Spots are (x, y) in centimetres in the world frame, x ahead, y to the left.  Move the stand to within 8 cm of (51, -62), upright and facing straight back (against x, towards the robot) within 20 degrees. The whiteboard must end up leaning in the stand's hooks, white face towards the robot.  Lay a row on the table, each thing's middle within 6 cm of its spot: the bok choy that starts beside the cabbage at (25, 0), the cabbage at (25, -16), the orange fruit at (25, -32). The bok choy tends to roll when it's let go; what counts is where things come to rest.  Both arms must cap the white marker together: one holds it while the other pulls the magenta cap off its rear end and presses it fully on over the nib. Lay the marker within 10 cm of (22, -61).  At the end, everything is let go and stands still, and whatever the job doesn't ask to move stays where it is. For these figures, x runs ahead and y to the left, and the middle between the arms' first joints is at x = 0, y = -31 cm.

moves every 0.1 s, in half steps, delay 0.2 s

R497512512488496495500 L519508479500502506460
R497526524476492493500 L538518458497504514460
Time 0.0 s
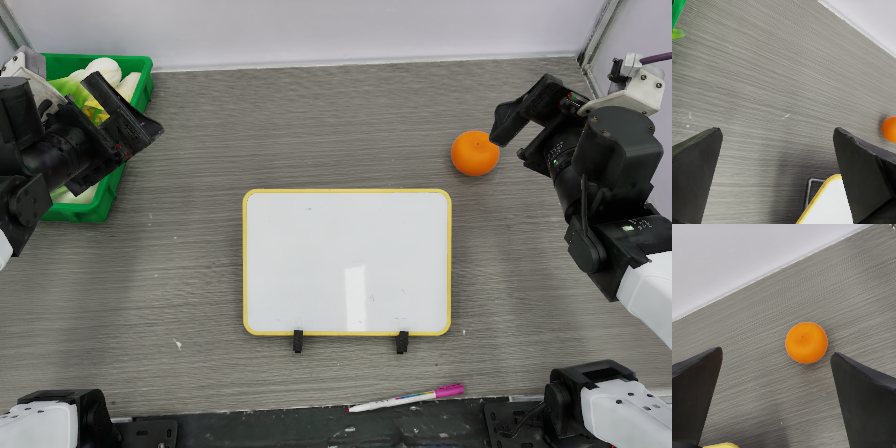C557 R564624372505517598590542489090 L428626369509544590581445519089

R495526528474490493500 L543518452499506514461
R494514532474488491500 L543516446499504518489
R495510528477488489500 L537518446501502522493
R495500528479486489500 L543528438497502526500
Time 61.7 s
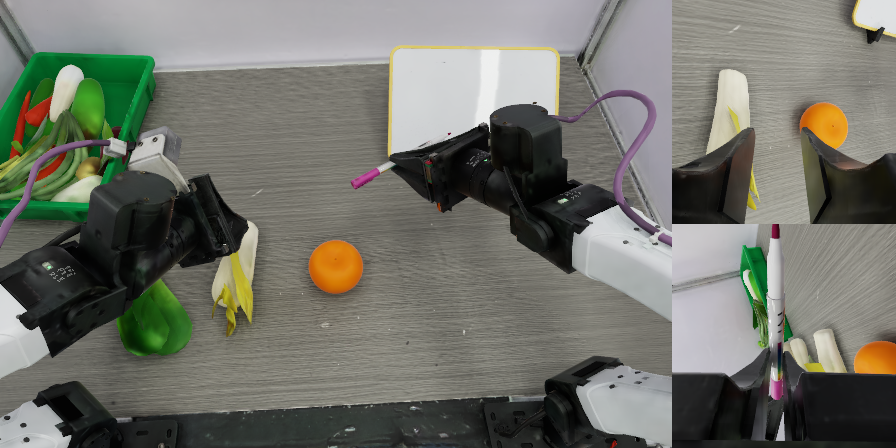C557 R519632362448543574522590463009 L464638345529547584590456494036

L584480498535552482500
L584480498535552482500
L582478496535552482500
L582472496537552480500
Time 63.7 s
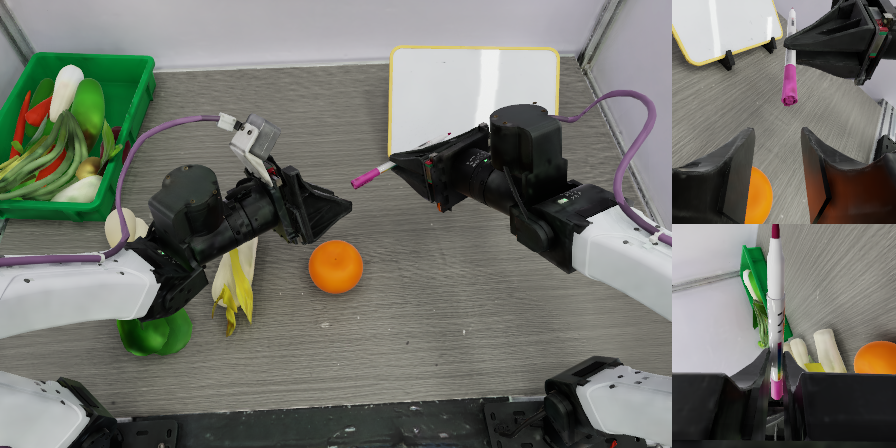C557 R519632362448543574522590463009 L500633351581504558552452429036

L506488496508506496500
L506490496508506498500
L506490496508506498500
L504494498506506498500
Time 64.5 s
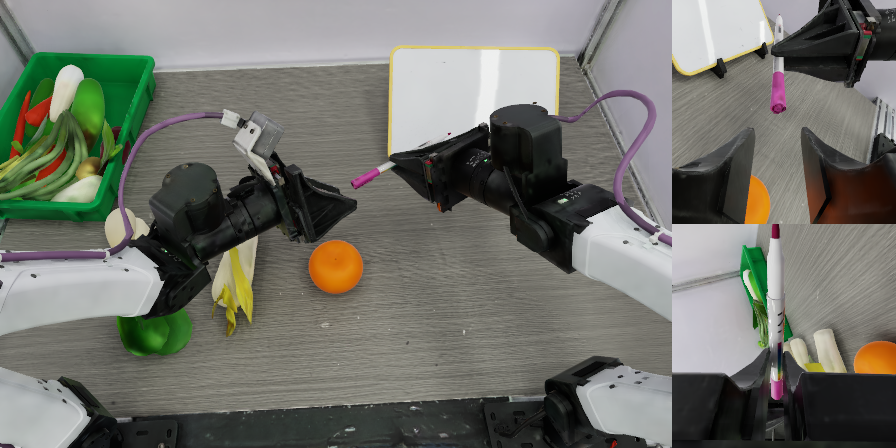C557 R519632362448543574522590463009 L501631351584500555549454426036

hold
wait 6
L513500515
L531498530
L544498538
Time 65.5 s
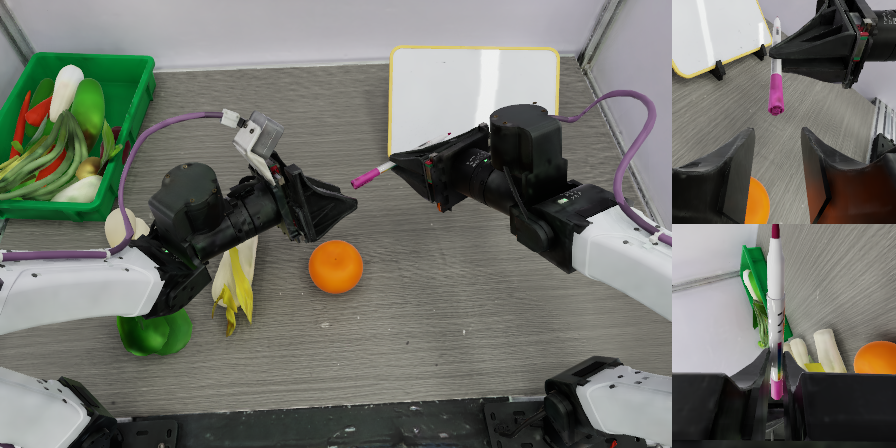C557 R519632362448543574522590463009 L501631351584499554548455425036

L550500537
L535504518
L524502503
L512504495500500502465
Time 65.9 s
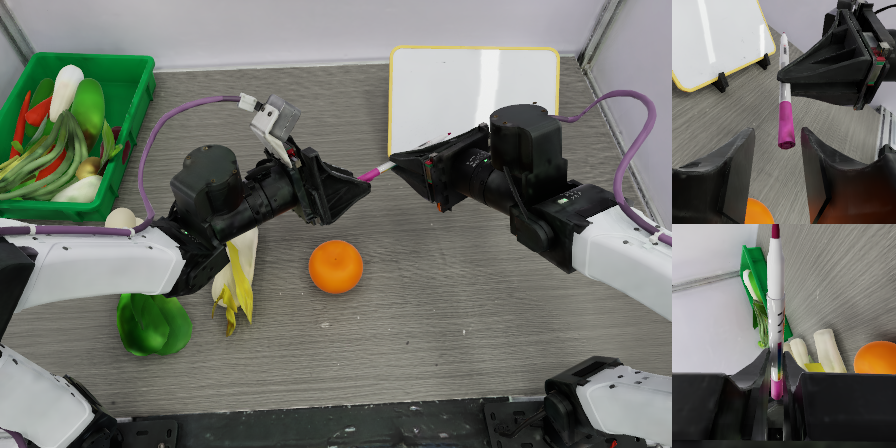C557 R519632362448543574522590463009 L507630358583499555549455425036

L508502494500500502465
L508502494500500502477
L504504496498500502490
L504504498498500502490
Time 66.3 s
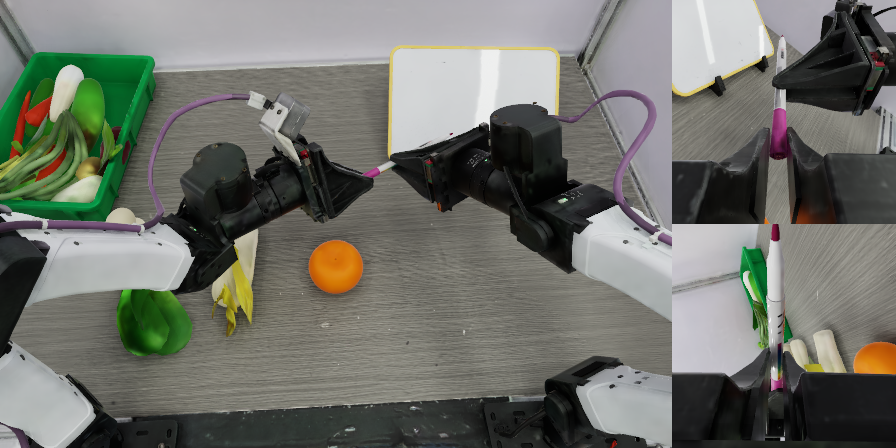C557 R520633363449543575522590463009 L508630357584499555548455425011

L502504498498498502490
L502504498
L502504498
R496498498 L492504492
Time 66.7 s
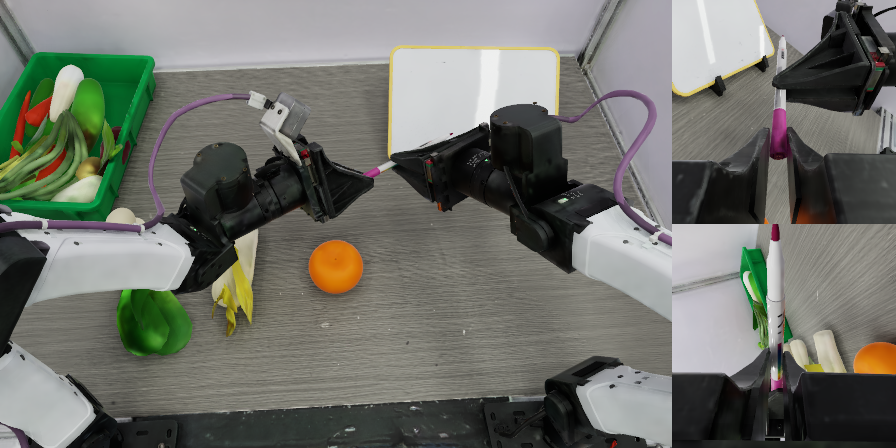C557 R520633363449543575522590463009 L508630358583499555549455425011

R498498498 L483504485
L471504476
L459504470
L448506463
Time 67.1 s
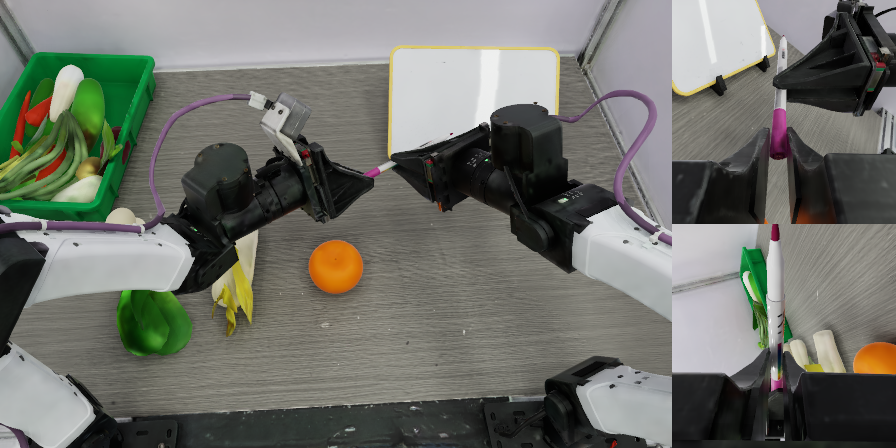C557 R519633363448543574522590463009 L508630357583499556549455426011

R508500506502506498493 L444508461
R515500513502510496493 L442510465
R525502519502516494493 L453512474
R519502515502512496493 L463510478
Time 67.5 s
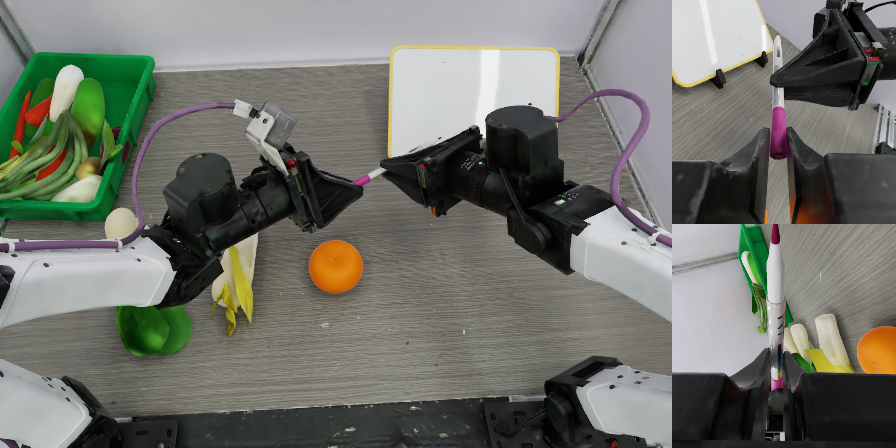C557 R516632360443542571523591464009 L503629353583499556550455426011

R506500502 L471514476
L467520476496504502490
R496498496 L467516476
R494500494 L471514478
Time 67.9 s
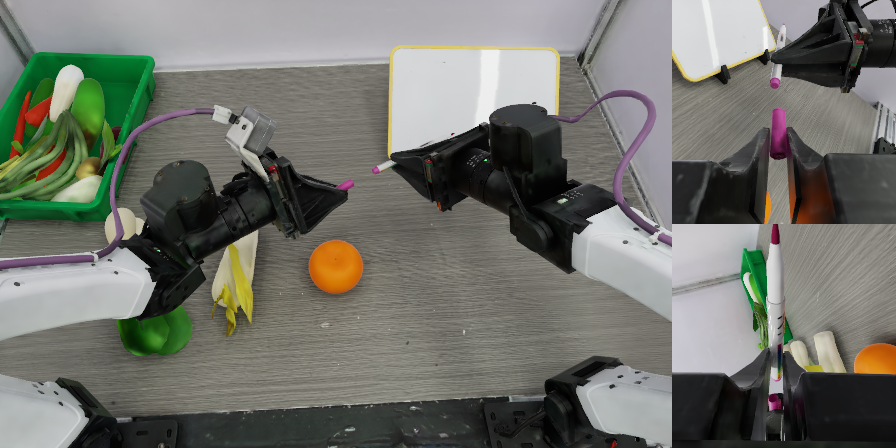C557 R520632363450543575522590464009 L499629351582499557550455426011

R494500494 L473516479
R494502494 L473518479
R496502496 L475518483
R496502496 L481516485
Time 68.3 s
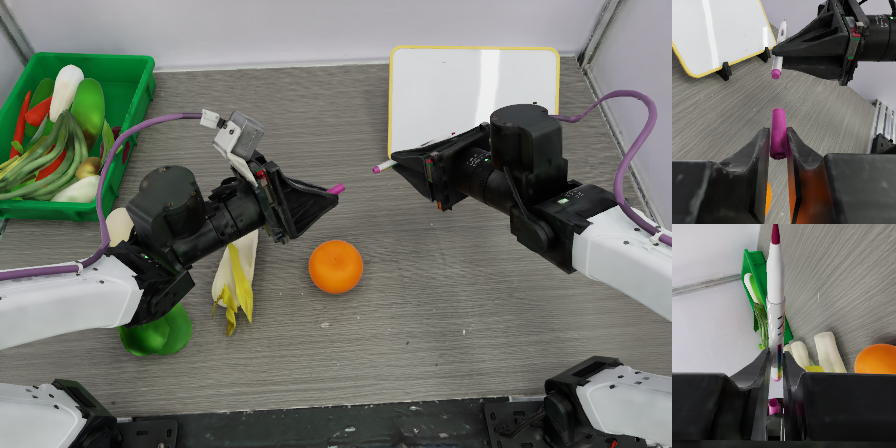C557 R520632363450542575522591464009 L496628349583499556550455426011

R496502496 L485516487
R496504496 L487518487
R498504498 L487518487
L487518489
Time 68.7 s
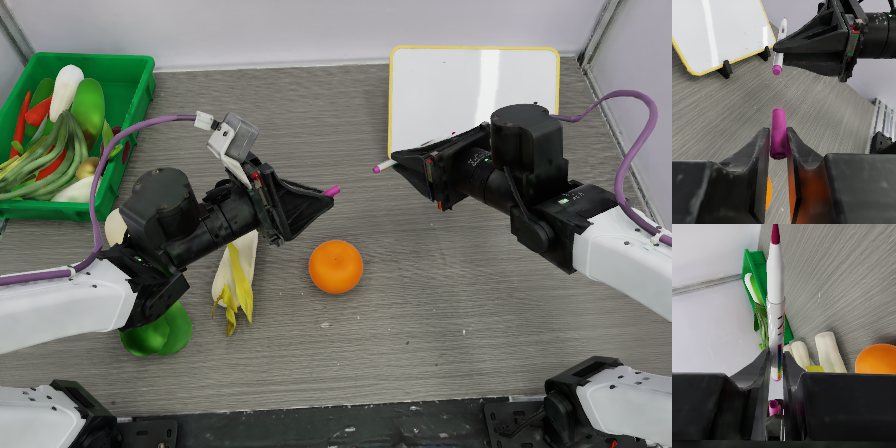C557 R520632363450542575522591464009 L495628348583499556550455426011

L490514491
L496504494
L500498496
L500496498
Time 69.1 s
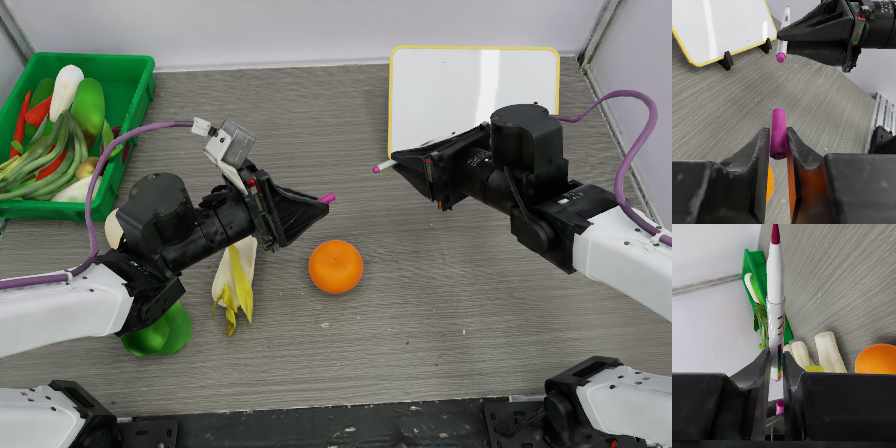C557 R520632363450542575522591464009 L493631347583501556550455426011

hold
hold
hold
L500496502
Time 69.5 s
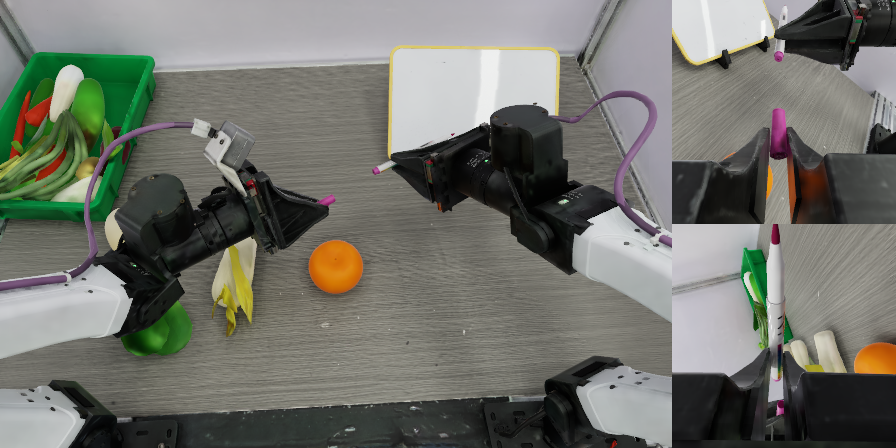C557 R520632363449542575522591464009 L493631347583500555549455426011

L500496502
L500496502
L500496502
L500496502
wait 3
R500500500515486475492 L500500502492500494490
R500500500531472451492 L500500502485500489490
R500498500552454417492 L500500502477500485490
R498492504569440395492 L502504498471502482490
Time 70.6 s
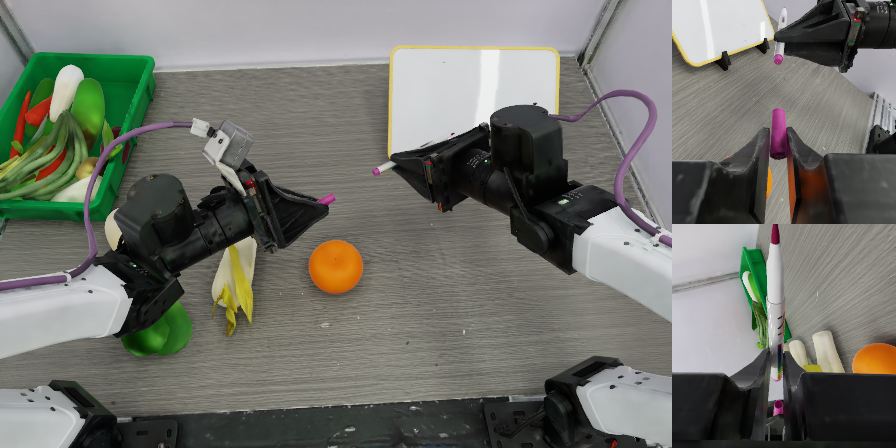C557 R520634362449543575529590468009 L493630347583499556549453427011

R498480506584430380492 L504508496467504480490
R502480508591428372492 L506508496467504480490
R507486510593428367492 L506510496467504480490
R511488513595430363493 L506508496467504480490
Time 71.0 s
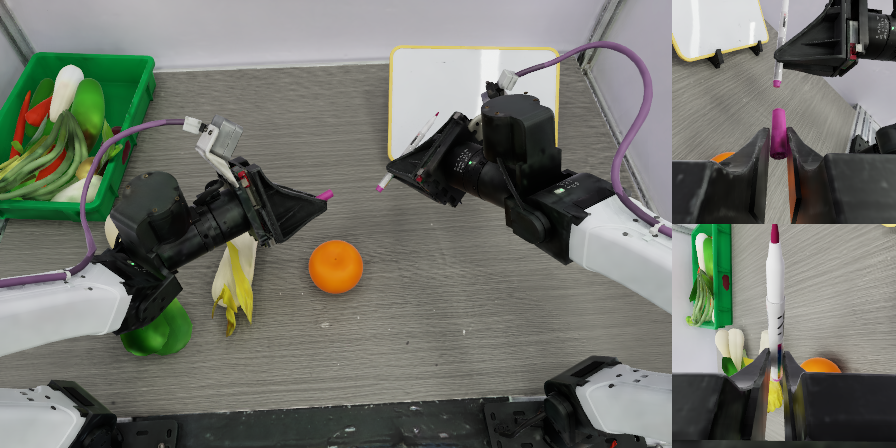C557 R519635361447544572567574504009 L493629348583499556545441433011

R515486517595430363493 L504508496467502480490
R517484519597430363493 L504508496465502480490
R519478523597432365493 L504508494465504480490
R517474523599430365493 L504510494465504480490
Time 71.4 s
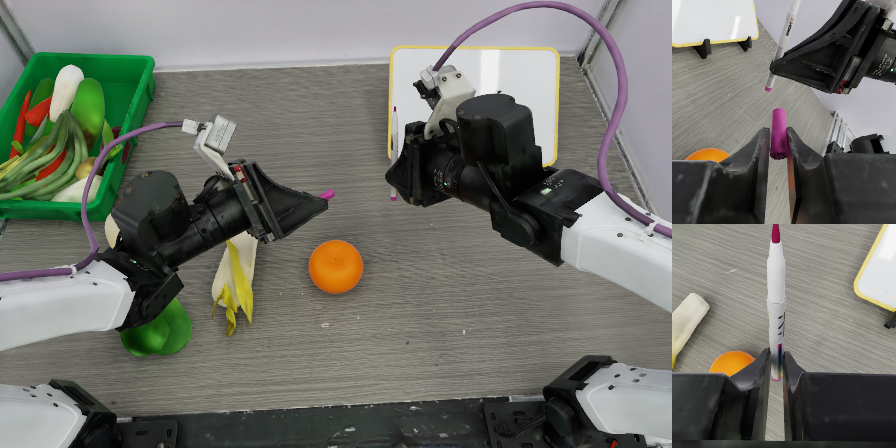C557 R519637360446547570583514554009 L493629348582498557539428442011

R517474523599430365493 L502512496465504480490
R515478521599430365493 L502512494465504482490
R515482517597432369493 L502510496475502487490
R511478517595434373493 L504508494482502491490
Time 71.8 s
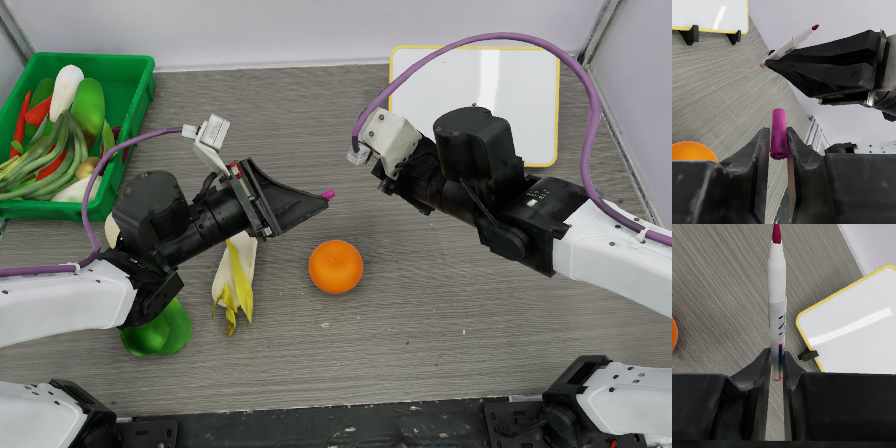C557 R521635362448548571544444570009 L492630348582499557531417453011

R509470516573454410493 L504510494490502497490
R505460514551472447493 L504512496492502500490
R503458512531488476493 L504514496
R501462510520496491492 L504514496
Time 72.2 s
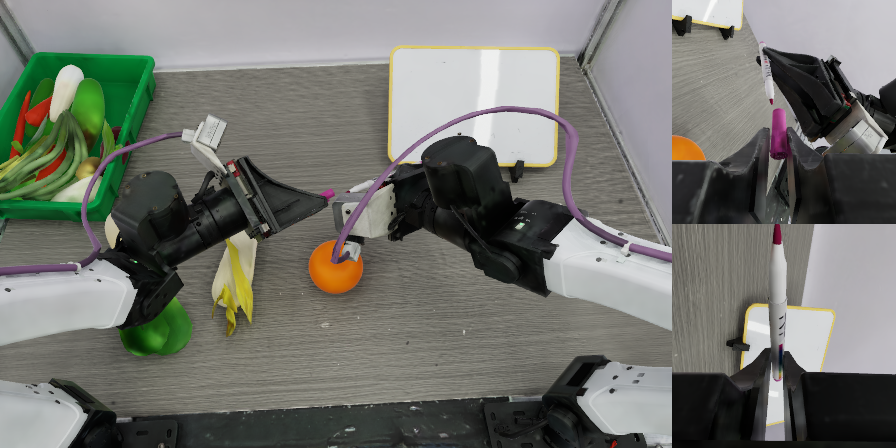C557 R522637363452550572483414549009 L492629348582498557527413459011

R504468508514500497492 L504514496
R504472506512502501492 L504510496
R502476504510502503492 L502506496
R502482504506502502492 L502502496
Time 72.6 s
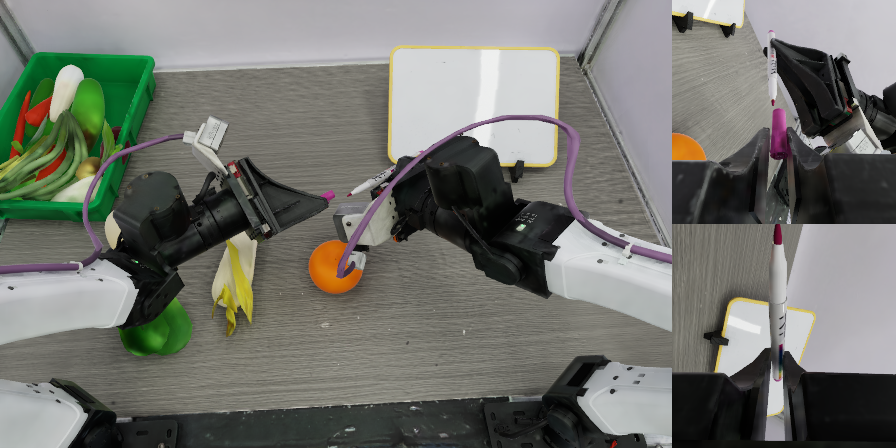C557 R522634364452548574474412540009 L492631348582500557527412461011

R500492502
hold
hold
hold
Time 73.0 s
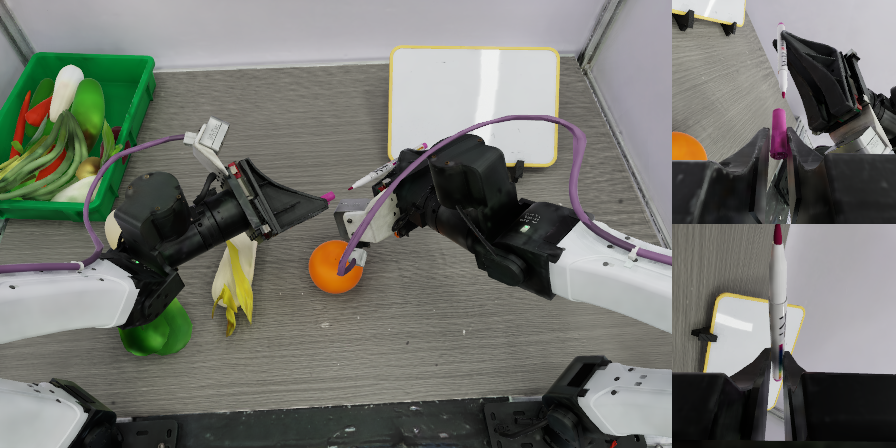C557 R523632365452545575475411538009 L492631348582500557527412461011

L506502502
L512500503500496500490
L516500505
L520498509500492500490
L517494515500490500490
L517490519502488500490
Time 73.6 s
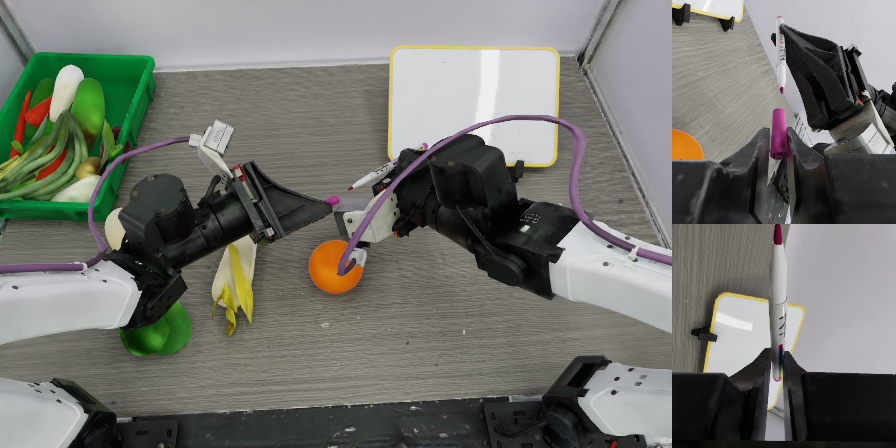C557 R523632365452545576475411538009 L494632347583501556527412462011

L513486521504490498490
L509484520504490498490
L505480522504492498490
L505476518506494496490
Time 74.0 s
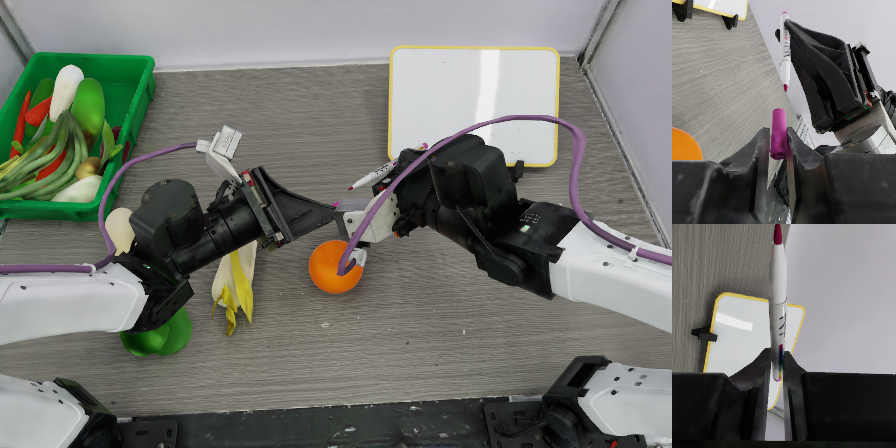C557 R523632365452545575475411538009 L496634347581503558529411464011

L505474516506496496490
L505476516506496496490
L505478514504496496490
L503488510
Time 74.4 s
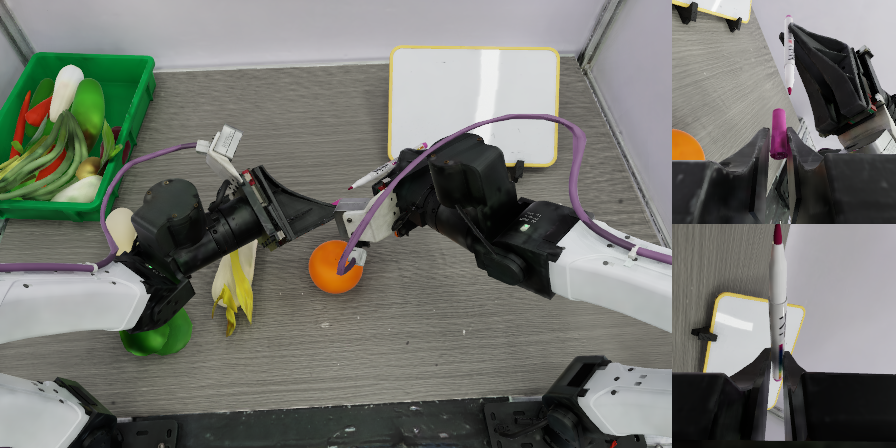C557 R523632365452545575475411538009 L496632348581502559529412463011

L502496504
hold
hold
hold
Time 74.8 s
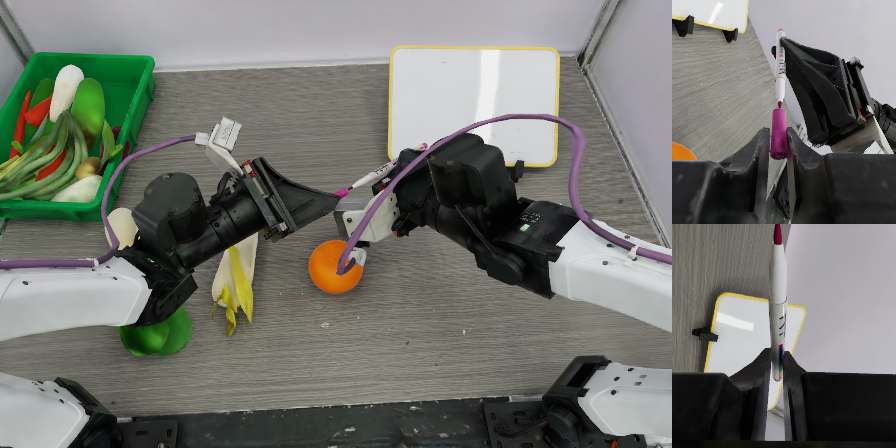C557 R523632365452545575475411538009 L497631349580500560529412463011

hold
L506500502
L514498507
L519500513
L521500515
L523500519
L527498523
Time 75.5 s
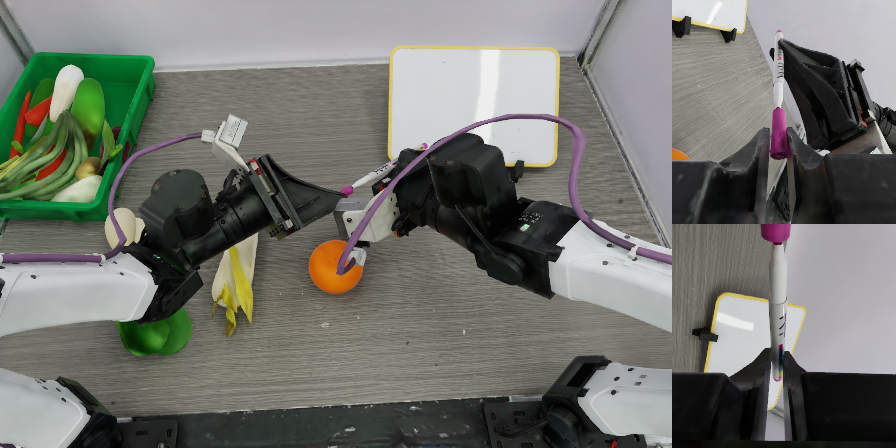C557 R523632365452545575475411538009 L499631350580500560528412463011

L531498524
L529498522
L521498515
L517496513
